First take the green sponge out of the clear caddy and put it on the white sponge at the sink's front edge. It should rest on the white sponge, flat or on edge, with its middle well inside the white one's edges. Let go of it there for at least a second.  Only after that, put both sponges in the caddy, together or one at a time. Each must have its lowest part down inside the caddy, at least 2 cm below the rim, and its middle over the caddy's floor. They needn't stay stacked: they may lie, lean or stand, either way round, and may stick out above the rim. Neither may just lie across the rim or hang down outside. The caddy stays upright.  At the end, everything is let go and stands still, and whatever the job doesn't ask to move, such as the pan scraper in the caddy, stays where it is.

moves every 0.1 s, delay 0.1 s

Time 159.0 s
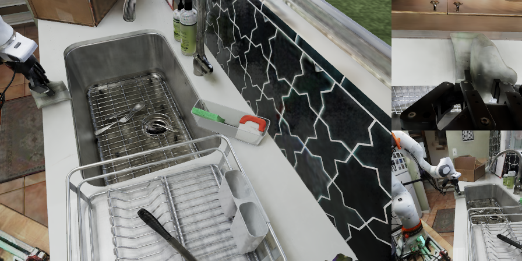C550 R381661430520597516464492593029e323545324

R502499505
R501501504
R501503503
R500503502
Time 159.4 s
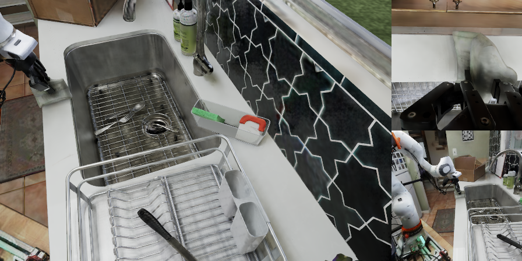C550 R382659431520597516464492593029e323545325

R500503501
hold
hold
hold
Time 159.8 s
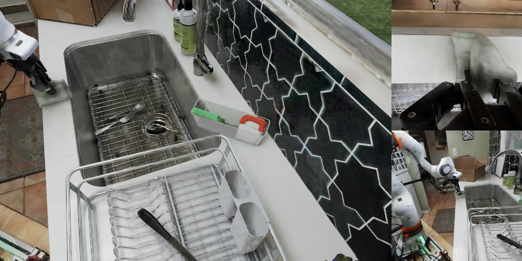C550 R382660431520597515464493593029e324545325

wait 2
R501496499
R501492498
R502489497
R502487494
R501485492
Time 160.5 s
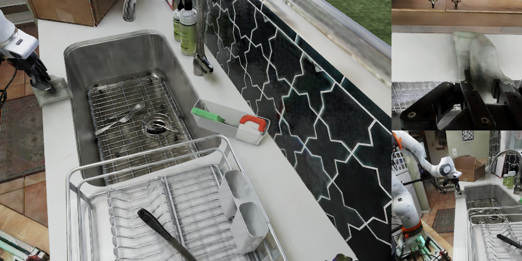C550 R382659432520597516464492593029e324545325

R501484491
R501483490
R500483490
R499487491
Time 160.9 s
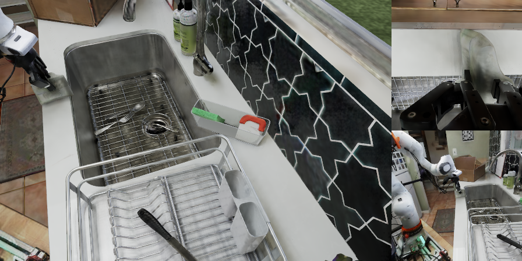C550 R383656431521597515465493593029e323545324

R498490492
R497494493
R497495494
R497496494
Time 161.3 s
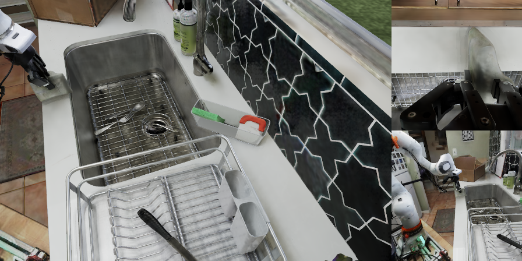C550 R384654430522596515466493594029e321545322

R497496494
R496497495
R495498497
R495500498
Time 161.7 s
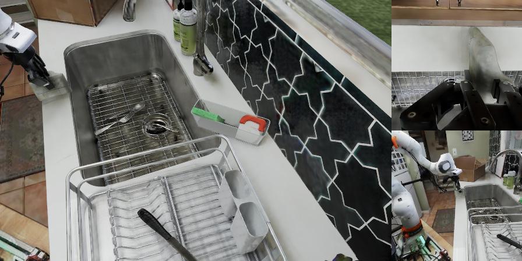C550 R384653429520597515464493593029e321545322

R496501498
R498502498
R500502498
hold
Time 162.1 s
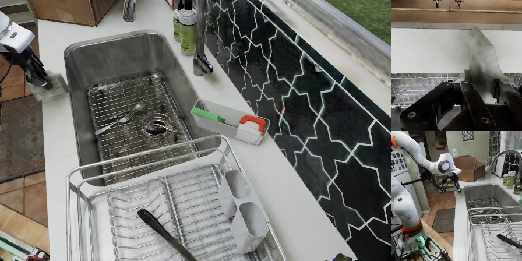C550 R383653429520597515464493593029e321545320

hold
hold
hold
hold
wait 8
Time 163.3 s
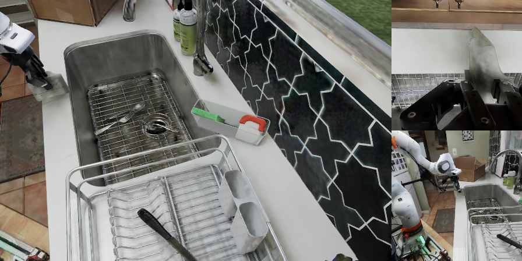C550 R383653429520597516464492593029e321545320

hold
R500501501
R500502500
R500503500500500500511
R500503500500500500511
R500502500500500500509
hold
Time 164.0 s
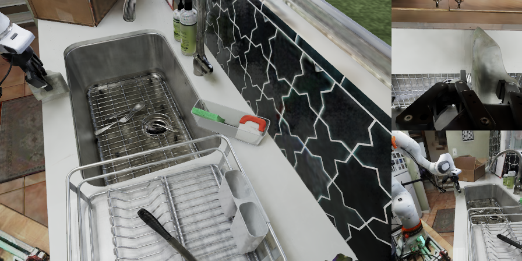C550 R383654429520597516464492593040e321545320

hold
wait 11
R499505504499500502493
R499510506498500504493
R496512512497500506488
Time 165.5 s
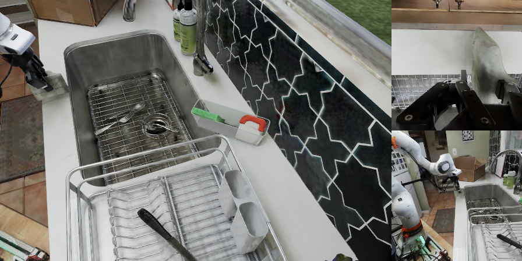C550 R383655429520597516464492593036e321545321

R495511519496499508494
R494510523495499509492
R492510524494499511500
R492512523495499509492
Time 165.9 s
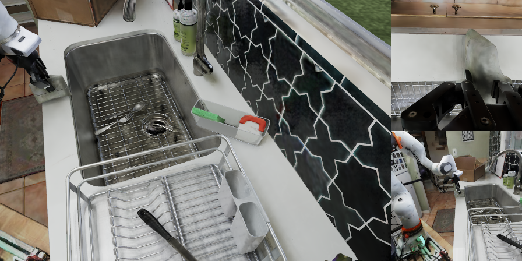C550 R381658432514598513464492593025e325545326

R493513521496499506500
R493513517497499504492
R493512514497499503500
R495511511
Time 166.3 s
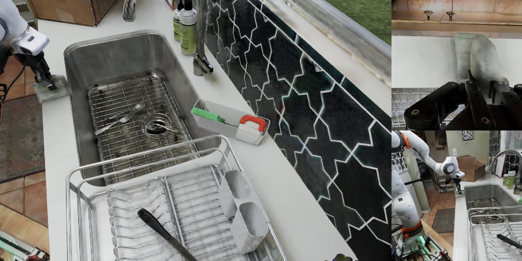C550 R380662437509599511464493593017e330545332

R497510508
R497512504
R496515501
R494518498
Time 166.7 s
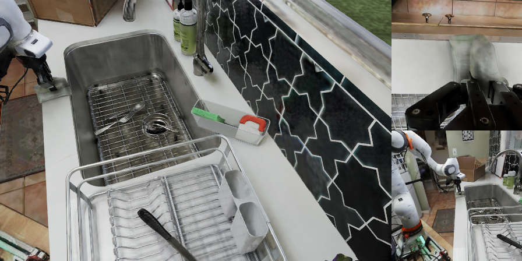C550 R379666438507599510463493593016e332546335

R493521495
R492524494
R492525494
R491527492
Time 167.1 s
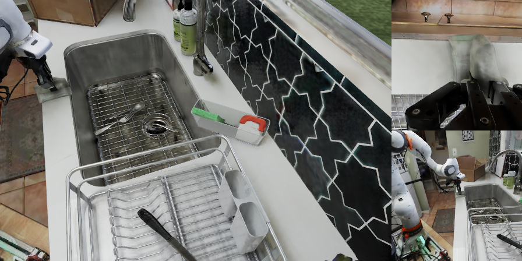C550 R379666438508599511463492593016e332546335

R490530491
R490533490
R489535489
R488538488497501501500
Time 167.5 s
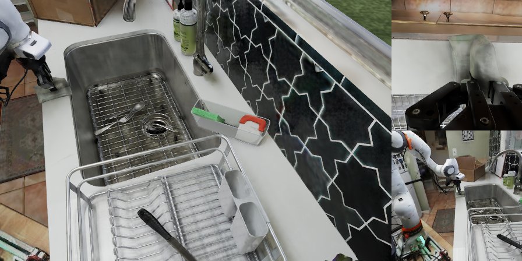C550 R379666438509599513463491593016e331546334

R488539488496501501500
R488539488496501502500
R488539488495501502500
R488539488495501503500
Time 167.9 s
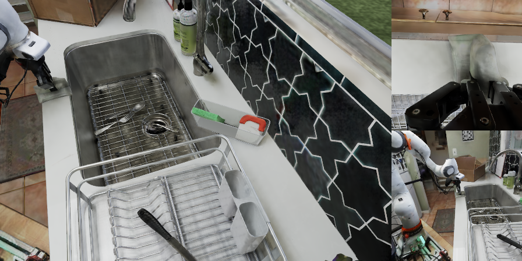C550 R379666438510599514463491592016e331546334

R488539488495501503500
R488539488495501503500
R488539488495501503500
R488539488495501503500
R488539488495501503500
R488539488495501503500
R488539487495501503500
R488539489495501503505
R487539490495501503505
R487539492495501503511
R487539491494502503506
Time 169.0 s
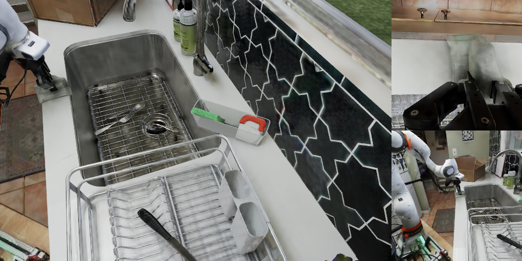C550 R379666439510598515463490592022e331546334

R486540492494502503511
R487540491493502503506
R486540492493501504512
R486540494494501504509
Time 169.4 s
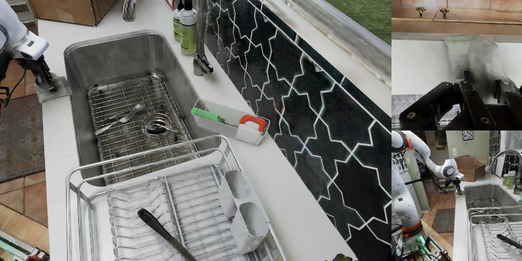C550 R379666439511598515463490592032e331546334

R500500500500500500506
R500500500
R501501493
R501501493
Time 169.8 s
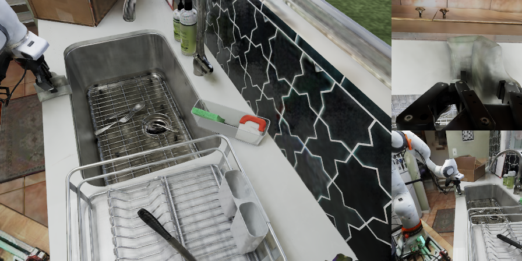C550 R379666439511598515463490592040e331546334

R501495493496501504500
R501490492492501508500
R501480491493501508489
R502472492497500507489
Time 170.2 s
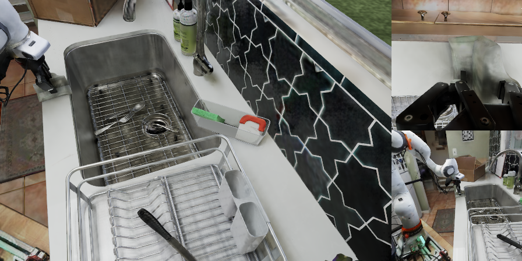C550 R379665438508599513464491593039e331546334

R502468494505500507486
R501464492511499507495
R499466490516499508494
R496470488519499508500
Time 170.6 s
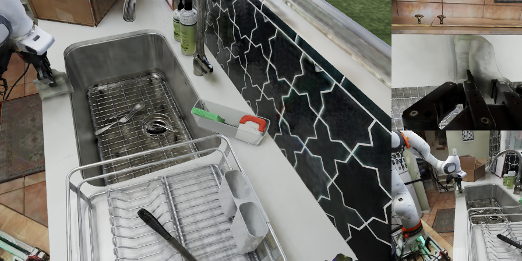C550 R381658439500598518465483592023e330545331

R494481488521499507500
R494491488521499507500
R493502489516499505500
R494508490510499503500
